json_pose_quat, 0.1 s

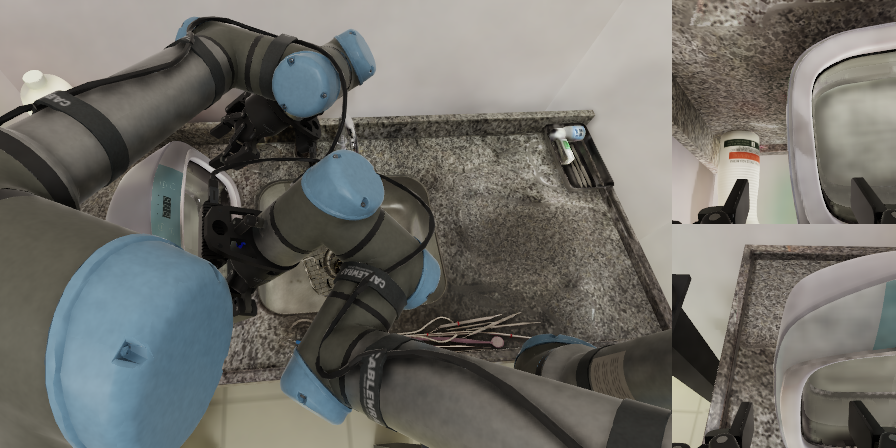R 303 92 176, -5 63 -77, 100 6 -1, 66. L 570 104 166, -5 78 -62, -100 -4 4, 69. Camera 97 -49 760, 46 -8 -89, -8 -100 5
{"right": {"position": [0.303, 0.092, 0.176], "rotation": [0.249, -0.647, -0.684, -0.228], "gripper": 0.066}, "left": {"position": [0.570, 0.104, 0.166], "rotation": [0.288, -0.643, 0.631, 0.325], "gripper": 0.069}}

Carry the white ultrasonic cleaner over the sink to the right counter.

{"right": {"position": [0.303, 0.099, 0.170], "rotation": [0.256, -0.650, -0.679, -0.225], "gripper": 0.065}, "left": {"position": [0.571, 0.110, 0.155], "rotation": [0.297, -0.650, 0.618, 0.326], "gripper": 0.070}}
